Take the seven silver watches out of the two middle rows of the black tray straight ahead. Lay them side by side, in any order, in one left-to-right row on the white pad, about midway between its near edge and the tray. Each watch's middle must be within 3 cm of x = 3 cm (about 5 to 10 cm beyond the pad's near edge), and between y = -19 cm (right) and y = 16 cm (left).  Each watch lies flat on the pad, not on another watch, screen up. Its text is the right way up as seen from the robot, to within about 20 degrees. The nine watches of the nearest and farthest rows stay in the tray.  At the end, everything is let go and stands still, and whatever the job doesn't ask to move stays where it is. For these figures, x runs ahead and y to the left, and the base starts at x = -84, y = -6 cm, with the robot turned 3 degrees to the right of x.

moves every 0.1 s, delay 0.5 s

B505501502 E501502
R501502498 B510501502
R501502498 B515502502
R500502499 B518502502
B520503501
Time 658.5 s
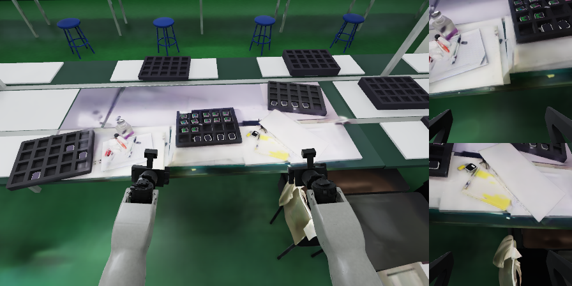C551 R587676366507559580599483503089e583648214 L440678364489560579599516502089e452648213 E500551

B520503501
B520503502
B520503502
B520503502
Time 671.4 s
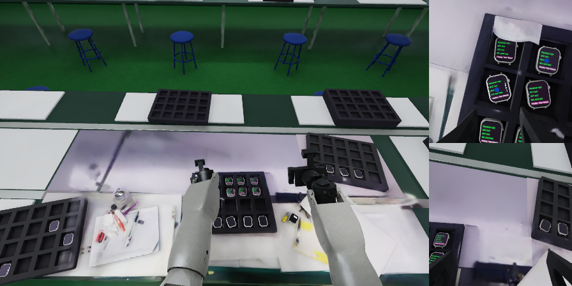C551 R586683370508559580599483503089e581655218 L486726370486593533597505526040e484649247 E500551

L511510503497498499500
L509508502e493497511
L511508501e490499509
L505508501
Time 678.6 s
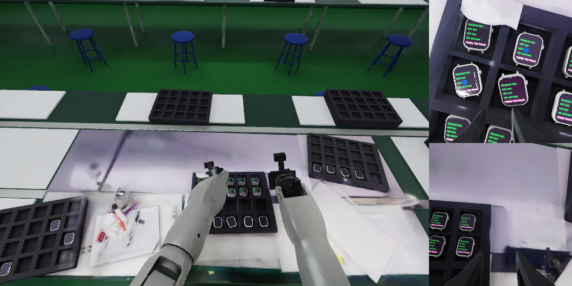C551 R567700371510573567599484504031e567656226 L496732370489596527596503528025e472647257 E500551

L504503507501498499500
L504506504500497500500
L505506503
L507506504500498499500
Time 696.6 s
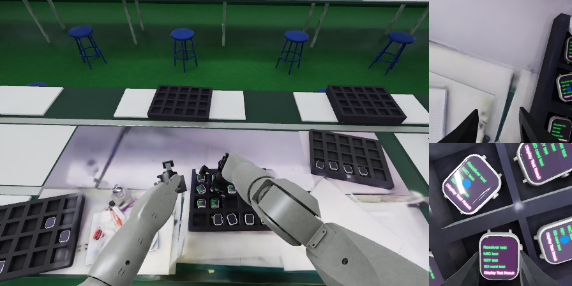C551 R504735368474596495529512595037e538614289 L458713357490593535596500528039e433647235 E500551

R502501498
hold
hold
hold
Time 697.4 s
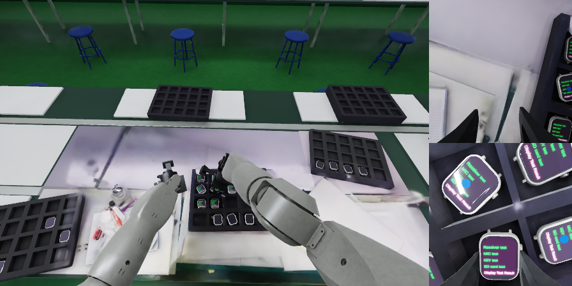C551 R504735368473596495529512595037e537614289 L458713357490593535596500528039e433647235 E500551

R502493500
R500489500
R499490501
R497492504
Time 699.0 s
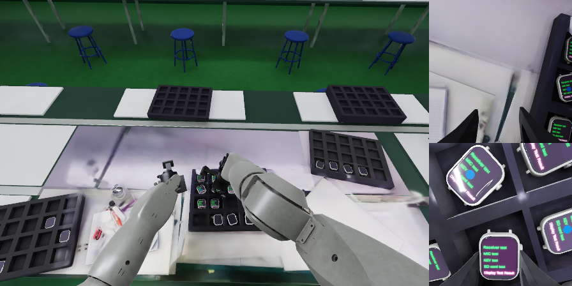C551 R505734366475597495529513595037e530608290 L458713357490593535596500528039e433647235 E500551

hold
hold
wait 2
R500483500
R499467500
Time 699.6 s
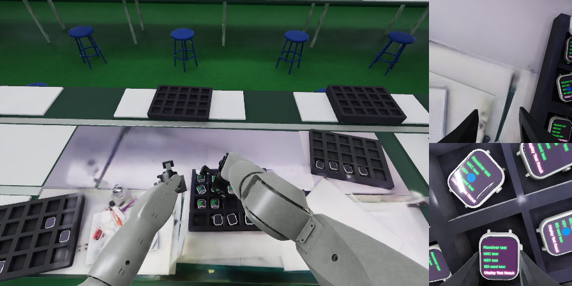C551 R505734366474596495529513595037e530606290 L458713357490593535596500528039e434646235 E500551

R497447502 L499497499
R497436505497498500490e510400553 L500496501
R495444501500498501490e513413544 L501497501e503483502
R490457498e511433533
R487470494500498502490e509452523
R489482494e506472514 L501502499
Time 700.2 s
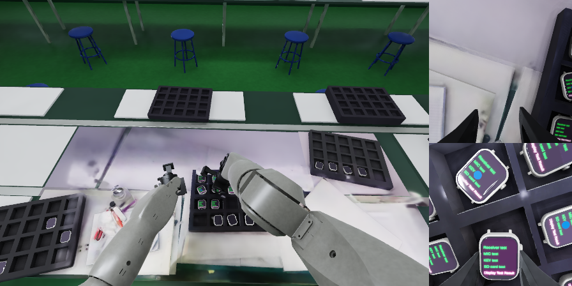C551 R506730367474597495531513594037e528600294 L458715357490593535596500528039e433645236 E500551

R496491498 L501502500
R503497500
R502500497
R502501497
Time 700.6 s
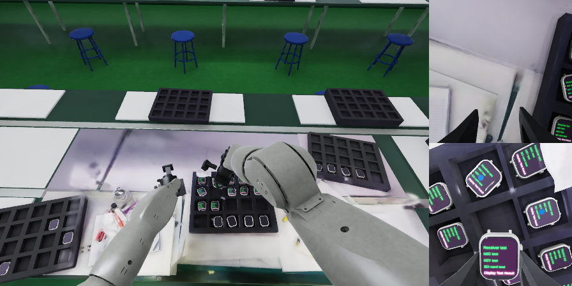C552 R505720364474597495530513595037e529585298 L456716352489593535596500528039e432643232 E500551

R501500497
R502501497
R501500497
R501500497
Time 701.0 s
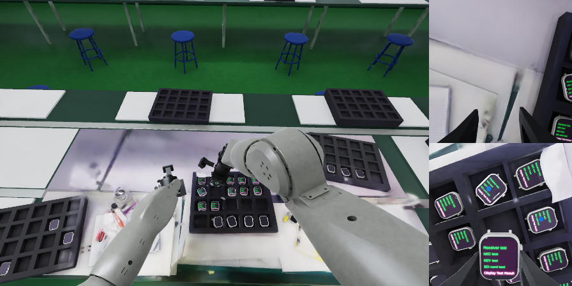C552 R503717364473596495529513595037e530580300 L456717352489593535596500528039e432643232 E500551

R501500498
hold
hold
hold
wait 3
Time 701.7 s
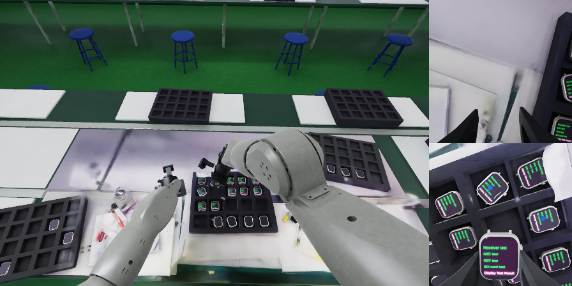C552 R503718364474596494529513595037e530581300 L456717352489593535596500528039e432643232 E500551

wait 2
R500499501e500500500
R500500504e502503499
R499501507e503508498
R500504510501502500490e506514496
R500505515502503500490e507518494
R500505516503503500490e508521493
R500505517503503501490e509524491
R500505517503503501490e511527489
R501504517503504501490e512530487
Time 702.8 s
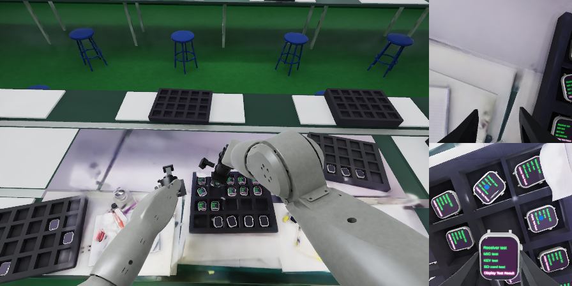C552 R503719366474596496531512594037e531583299 L456717352489593535596500528039e432643232 E500551

R502504516504504501490e513531485
R502503514504504501490e513532483
R502501511504504501490e515533481
R502499508503504501490e516532480
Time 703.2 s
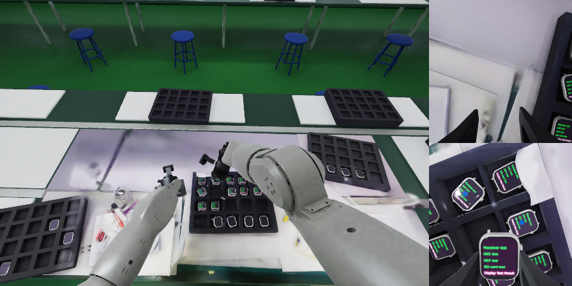C552 R503720373474597501534508594037e534592296 L456717352489593535596500528039e432643232 E500551

R502498506503504501490e515531478
R502497503504504501490e514531476
R501496499503503502490e513530475
R500493498504503502490e513529473
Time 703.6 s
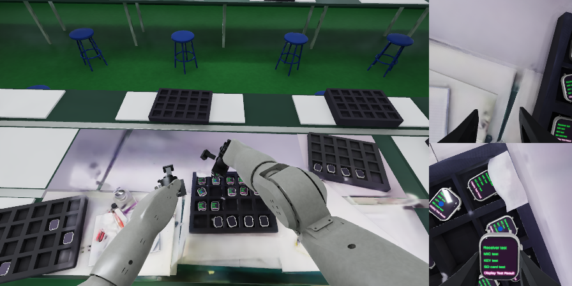C552 R504721380474596508539503592037e539604290 L456717352489593535596500528039e432643232 E500551

R499492494503503502490e512526474
R500493492503502502490e512524475
R499492491502502502490e511520478
R500491491502502501490e510516480
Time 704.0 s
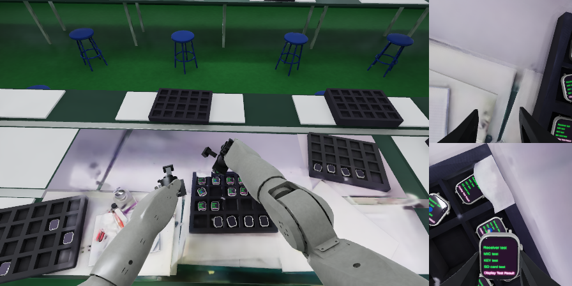C552 R505718383473595515544498590037e545616282 L456717352489593535596500528039e432643232 E500551

R499491492e508513483
R498492493501501502490e506510486
R498494494e505507489
R498496496e503505493
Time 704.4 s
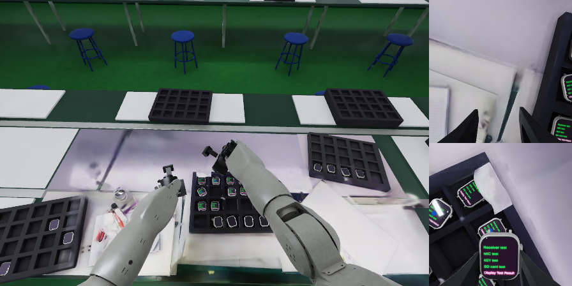C552 R506716380472594519548496588037e549625273 L456717352489593535596500528039e432643232 E500551

R499497498e502502496
R499497500
R498497500
R499498500
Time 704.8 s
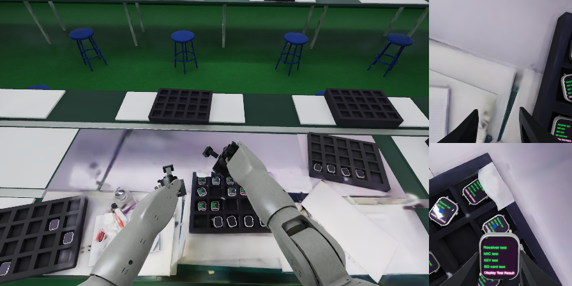C552 R506713378472593521549495587037e551630268 L456717352489593535596500528039e432643232 E500551

R498498500
R499498500
R499498500
R499498500
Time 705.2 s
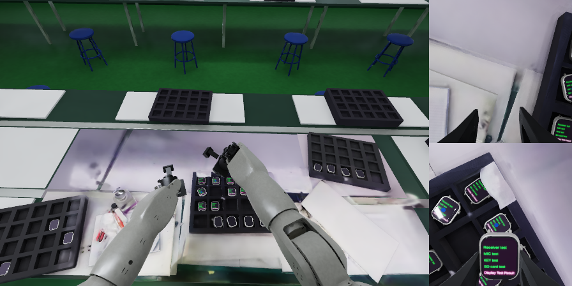C552 R505713378471593521549496587037e552631267 L456717352489593535596500528039e432643232 E500551

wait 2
R500500500501501500490e501501498
R499500501502502501490e502502495
R499501500504504502490e503505491
R499503499505505504490e506508486
R500505496506507505490e508511482
R501506494507509505490e510513479
R502506492507511505490e512514475
R502506488507513506490e512515473
R505505486507514506490e513515469
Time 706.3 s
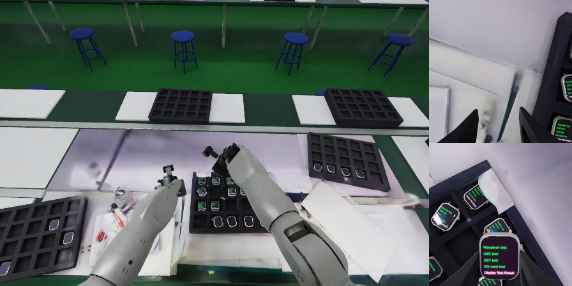C552 R504712379469591527554493584037e553633264 L456717352489593535596500528039e432643232 E500551

R507506481506515506490e515515466
R509508475504516506490e516514464
R510508470502517505490e516514462
R511508465501518505490e516512461
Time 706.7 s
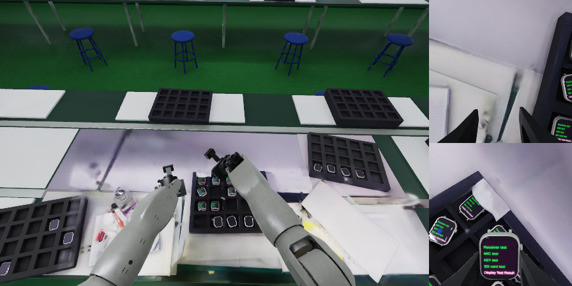C552 R504713377467584542567490574037e557638255 L456717352489593535596500528039e432643232 E500551

R511509459499518505490e517511459
R513510454497518504490e517509458
R514512449495517503490e517507458
R513512445493516503490e517505459
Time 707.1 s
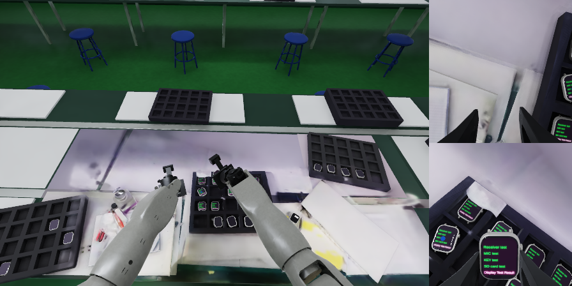C552 R507715370471578555583492555037e563644243 L456717352489593535596500528039e432643232 E500551

R511512441491515502490e516504460
R510512440490514501490e515502462
R509510440490512501490e514500464
R507508441490511500490e514499466
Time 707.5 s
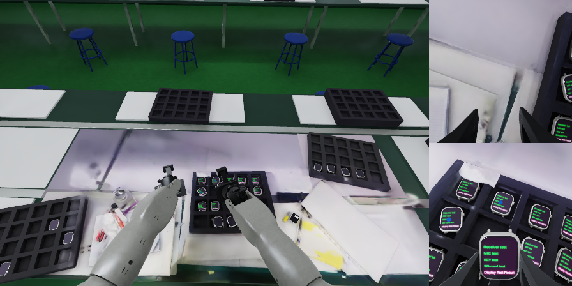C552 R512719351482579559596500529037e570648226 L456717352489593535596500528039e432643232 E500551

R507507443489509500490e513498469
R505505448489507500490e511497473
R504503455491506499490e509497477
R504502463493504499490e507497482
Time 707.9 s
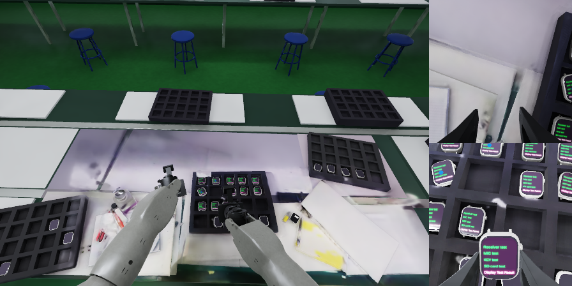C552 R516723328491586550600505509037e575650212 L456717352489593535596500528039e432643232 E500551

R502501473495503500490e506497486
R502500484497502499490e503498492
R502500493e502499497
R500498499
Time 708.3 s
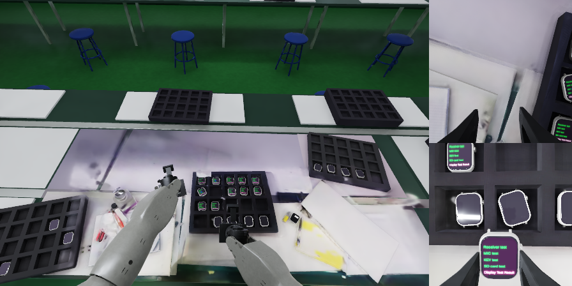C552 R518725310496592539600505499037e579649203 L456717352489593535596500528039e432643232 E500551

R501498501
R501498501
R501498501
R501498501
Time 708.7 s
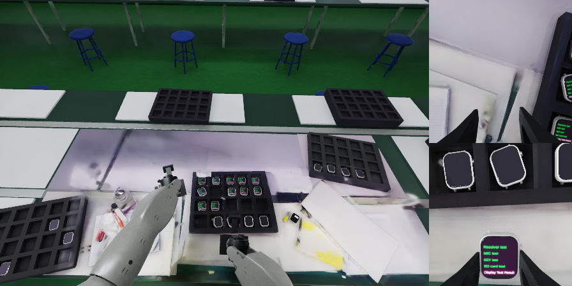C552 R518726302498594534600504496037e581649199 L456717352489593535596500528039e432643232 E500551

R501498501
hold
R501505501499500500490 L510503505500499501500
R500511501498500500490 L521507510
R500515502498500501490 L533510514499498500500
R500519501497500501490 L538509517499498499500
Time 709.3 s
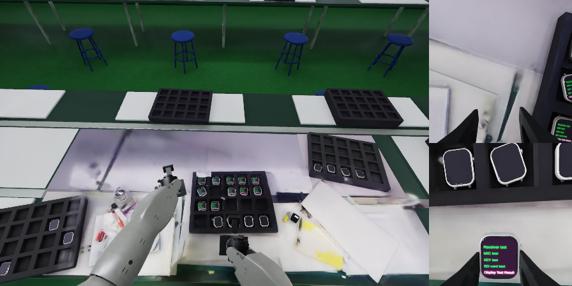C552 R518726302498594534600504496037e581649199 L456717352489593535596500528039e434643233 E500551

R499519500497500500490e487500503 L537507519499498500500
R498511501e486500500 L522503513
R495506499 L520507511499498501500
R495506499499500501490 L523513513499498501500
R498508499 L524520512498497501500
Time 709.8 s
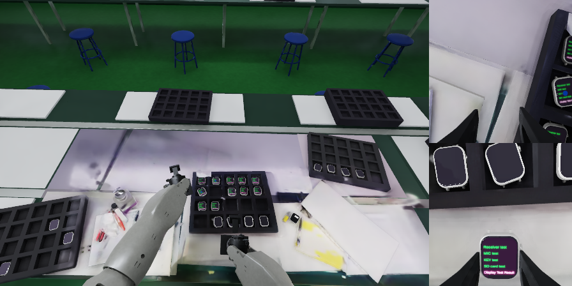C552 R519731303497595532600504496037e580649200 L466722356488593533595502531039e441643237 E500551

R499506499 L523510508e529495514
R499503501 L519508508e525495512
R499503502 L513513506499500500500
R499502502e493499499 L508517502
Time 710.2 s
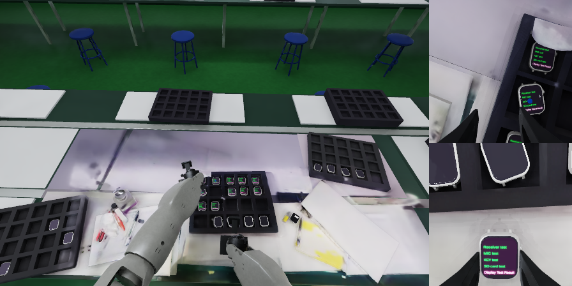C552 R519735303497595530600504495037e577649201 L474726361485594532594504533039e451643245 E500551

R498500501500499500514e492499498 L501508502
R496500499499500501508 L500501502
R497499498499500501505 L499497502
R499498497 L499498502
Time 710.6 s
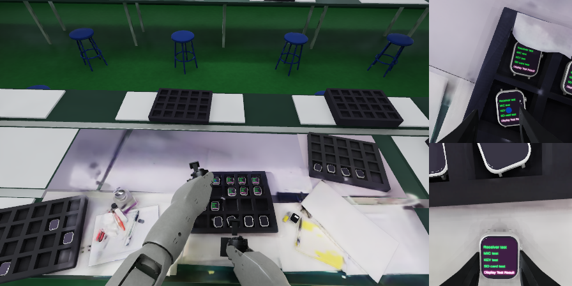C552 R519738302498596529600504495037e576649202 L484731364486594531594502534039e460641250 E500551

R500493498 L498499501
R500491497 L499498501e505500498
R499490498 L499498501e506500497
R499492498
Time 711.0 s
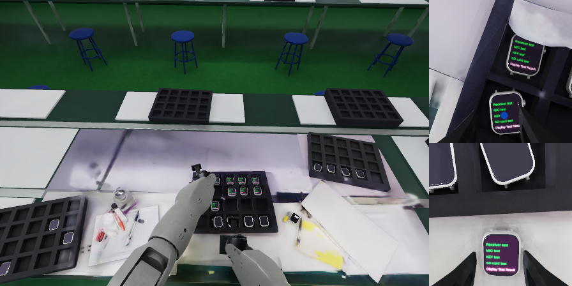C552 R518738304497595530600505495045e575650202 L484734364485594529594504534039e462640253 E500551

R500493497 L504500498
R500493497 L503500498
R499493497e493499493
R500496498e493499494
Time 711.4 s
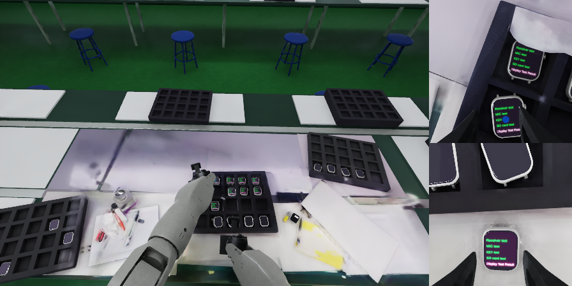C552 R518735304497595530600504496045e575649201 L481733366483594531594505535039e463640253 E500551

R498499497
R497500497
R498500498
R498499498
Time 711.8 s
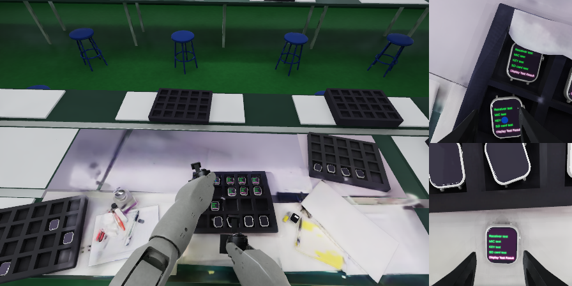C552 R519732304497596529600505495045e575649200 L483733365484594530594505534039e463640253 E500551

R498500498
hold
hold
hold
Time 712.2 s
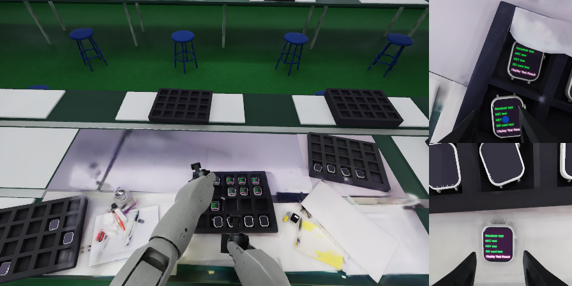C552 R519732304497596529600504494045e574649199 L483733365484594530594505534039e464640253 E500551

hold
L504502498
L508505495501500499500
L508503496
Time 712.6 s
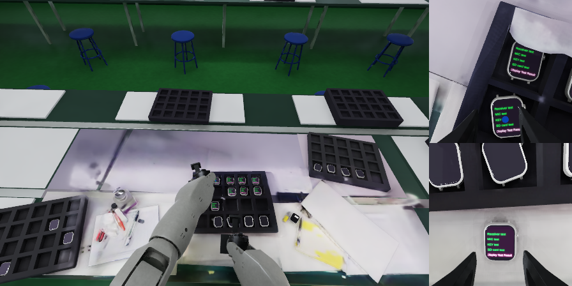C552 R519732303497596529600505495045e574649198 L483734365485594531594504534039e464640252 E500551

L503506496
L500507499
L500505500
L500502501500500501507
L500500503500500501507
L500501502
L500502501
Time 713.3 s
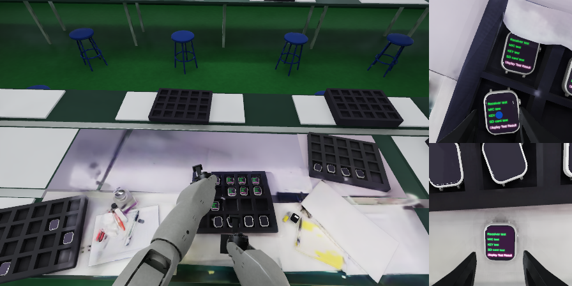C552 R519732303497596529600505495045e573649198 L485737363486594530594503534039e465640252 E500551

L500503500501500500496
L500504499500500500495
L499504500
L498505499
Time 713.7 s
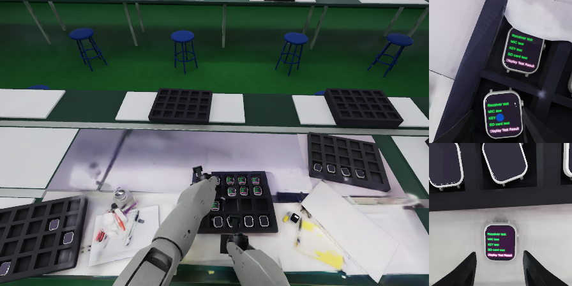C552 R519732303497596529600505495045e573649198 L485738363485594530594504534045e465640253 E500551

L498504499
L498502498
L499501498
L499501499
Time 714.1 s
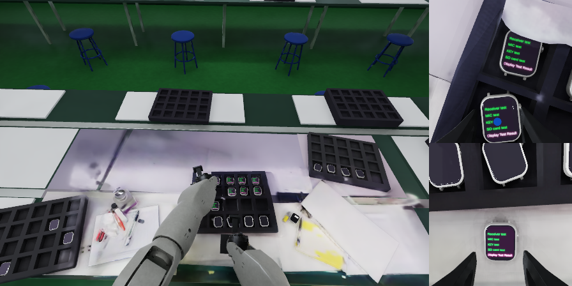C552 R519732303497596529600505495045e573649198 L485738365485594531594503534040e466639254 E500551

hold
L499501498
hold
hold
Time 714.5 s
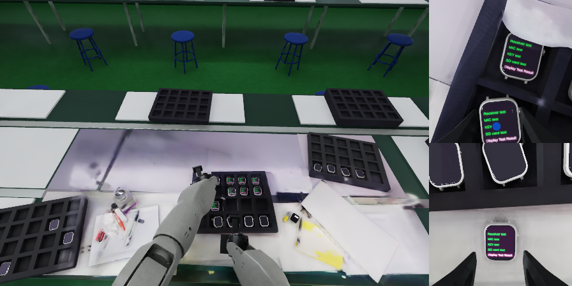C552 R519732303497596529600505495045e573649198 L485739365485594531594503534040e466639255 E500551

L500500499500500500486
L500500499500500500486
L499500499500500500489
L499500499500500500490
L499500499500500500490
hold
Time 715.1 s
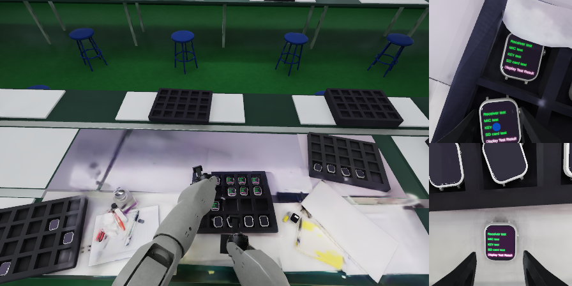C552 R519732303497596529600505495045e573649198 L485739365485594531594504534038e466639255 E500551

L500499499
hold
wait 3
L500497500
L500495500
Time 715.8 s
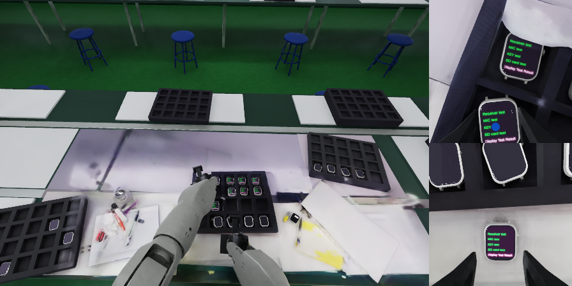C552 R519732303497596529600505495045e573649198 L485739365485594532594504534038e466639254 E500551

L501491500
L501488501
L501490503
L501494503
L500495505
L500495505
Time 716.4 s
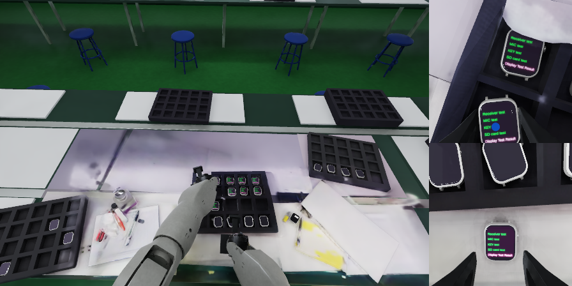C552 R519732303497596529600505495045e573649198 L485739364484594531594505534038e466640253 E500551

L500494505
L500494505
L500496504
L501496503
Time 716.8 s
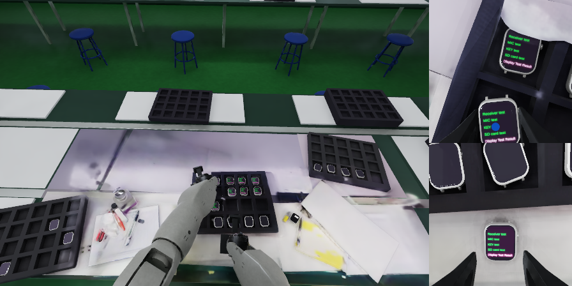C552 R519732303497596529600505495045e573649198 L485737363485594531594504533038e465640252 E500551

L500497502
L499498501
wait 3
R500499500500500500487 L500494501
R500499500500500500487 L500489501
R500499500500500500493 L501481501
L500476501
R502492508500499499500 L498478488501502500490
R503484517501499498500 L496484472501505500490
R502486515 L495496472500504500490
R503488526502499498500 L492505467499504500490e491510465
R508493533501499497500 L493503466500506500490e488509462
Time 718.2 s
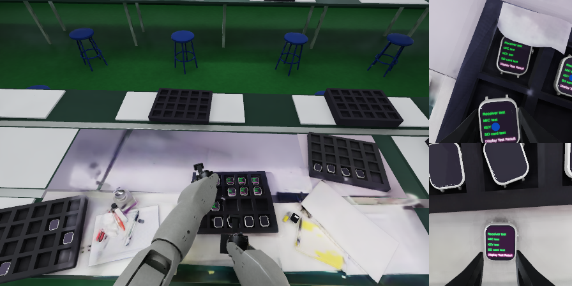C552 R519732303497596528600504495031e573649199 L486728365485594532594503533038e463642248 E500551

R512493540501499497500 L497496466503508500490
R512493543502499497500 L498501462502509500490
R511495542502499496500 L492504460501508501490
R511497540501499496500 L491504461501508501490
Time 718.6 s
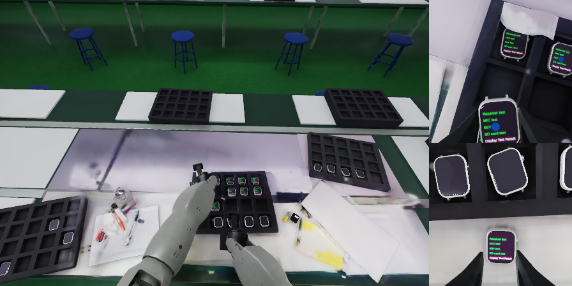C552 R518728308498596529600503497031e573650202 L485727355487594532596503529038e458645238 E500551

R507497541501498497500 L491502462501508501490
R503497542502498497500 L494501462502508500490
R503496543502499496500 L494501463502508500490
R498496541502499497500 L493502462501508501490
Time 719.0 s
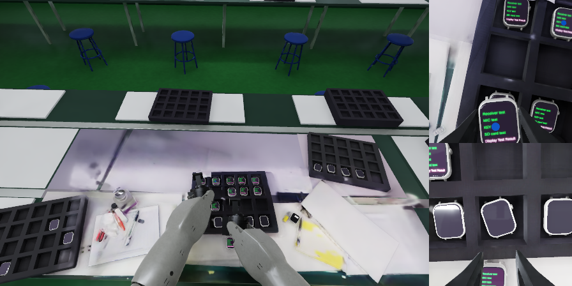C552 R523727324503595531600497499031e572649215 L484725342493592538598501517037e450648224 E500551

R494496541502498497500 L492502462501508501490
R494496541502498497500 L493501464502508500490
R495498541501499497500 L494506466502508500490
R496499537501499498500 L493510470502507501490
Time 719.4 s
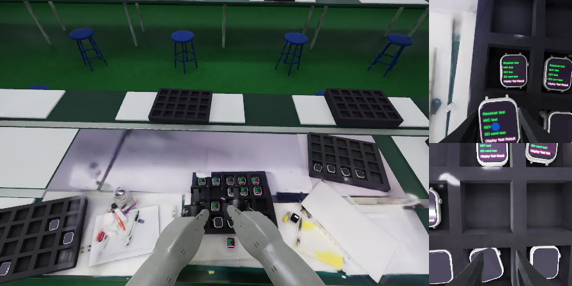C552 R525727337506594532600493501031e570648227 L483725330497591540600500508037e441648213 E500551

R496499531501499498500e494486535 L494510476501506501490
R497499524e497487528 L495508481501505501490
R499500518501500499500 L497505487501504500490
R502502515 L498505492e489495501
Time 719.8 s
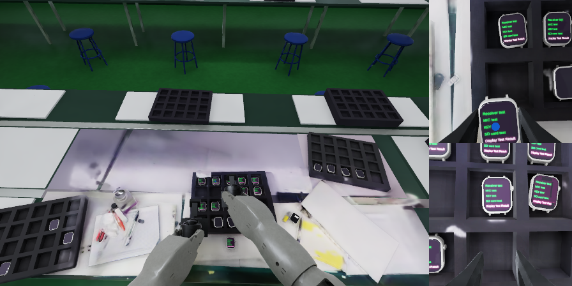C552 R523728351509594534599489503031e566645241 L482725317502590543600500497037e431645203 E500551

R501505510 L499506496e493496503
R500505507 L498506498
R499503507 L498507499
R500503508 L499506498
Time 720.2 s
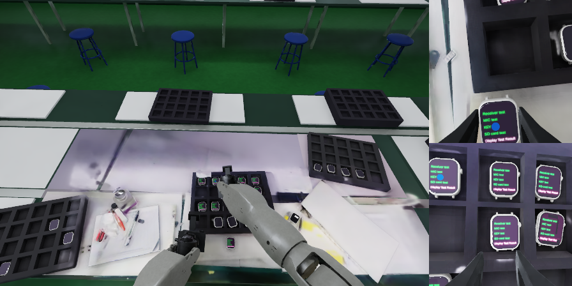C552 R521728361510593535599487505031e563641252 L481730308504590543599500490037e425643199 E500551

R500503508e500492514 L499506498
R500503507e501492514 L501506497
R502500506 L501504498
R505497505
